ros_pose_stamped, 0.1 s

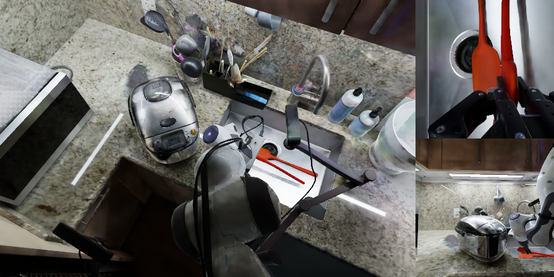R 466 -422 -72, -25 -49 -83, -36 85 -39, 15. Camera 245 -1 1008, 34 -27 -90, -62 -78 0
pose: {position: {x: 0.4665, y: -0.4219, z: -0.0715}, orientation: {x: 0.148, y: -0.946, z: 0.235, w: 0.169}}
gripper: {position: 0.0155}

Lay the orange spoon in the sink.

pose: {position: {x: 0.4653, y: -0.4190, z: -0.0858}, orientation: {x: 0.148, y: -0.944, z: 0.240, w: 0.172}}
gripper: {position: 0.0311}
